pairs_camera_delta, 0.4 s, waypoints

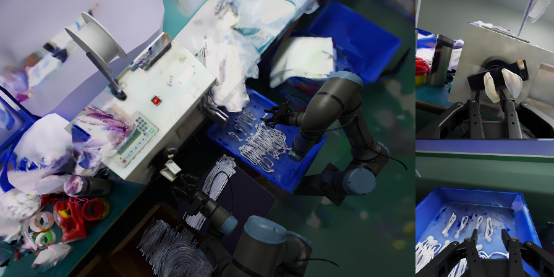R 329 -136 1364, -68 -19 70, 46 -87 20, 53. L -146 166 990, -77 -63 13, 61 -78 -14, 40. Camera 1147, 0 -23 -97

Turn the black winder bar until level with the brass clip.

R: position x=+0 y=+0 z=+0 rotation rx=+0.1 ry=-0.1 rz=-0.1 grip=-1 | L: position x=-9 y=+9 z=-8 rotation rx=-15.5 ry=-12.0 rz=+2.5 grip=-1
